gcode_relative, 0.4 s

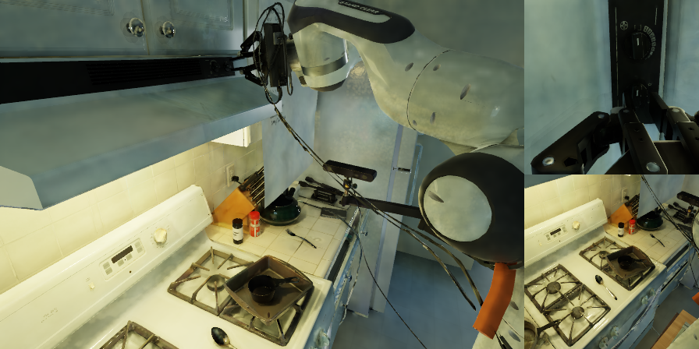R 633 -353 733, 99 0 -17, 17 -3 98, 23. Camera 175 351 763, 43 -81 -39, -88 -47 0

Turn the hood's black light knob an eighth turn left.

G91 G1 X-34.6 Y-0.7 Z9.0 A0.4 B-0.1 C0.1 S59.8
